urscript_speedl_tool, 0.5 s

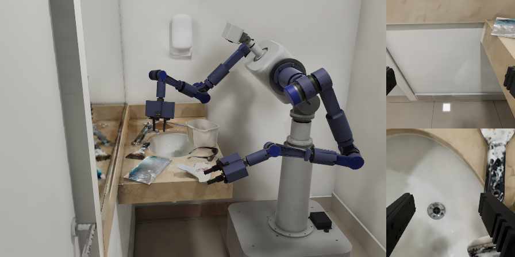R -180 686 1873, -6 97 -25, -97 0 24, 48. L 63 703 1360, -93 36 -11, -11 1 99, 82. Camera 794, 0 34 94, 100 0 0

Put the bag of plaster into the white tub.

speedl(in_tool([-0.005, -0.017, -0.012, 0.00, 0.00, 0.01]), a=5) # right
rq_move(102) # right
speedl(in_tool([0.000, 0.000, 0.000, 0.00, 0.00, 0.00]), a=5) # left
rq_move(0) # left
